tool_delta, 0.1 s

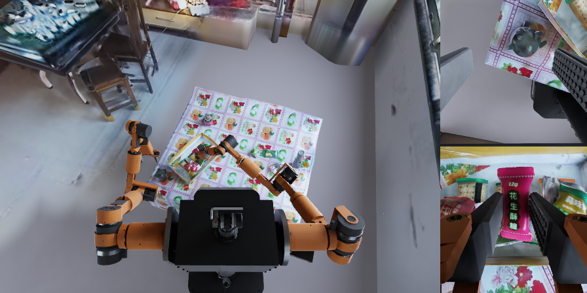R -153 1309 694, -41 82 39, 69 0 72, 25. L -402 1208 599, -1 100 -2, 100 1 0, 72. Camera 1418, -2 87 49, 100 2 0

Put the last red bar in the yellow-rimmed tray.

R493500511501500499497
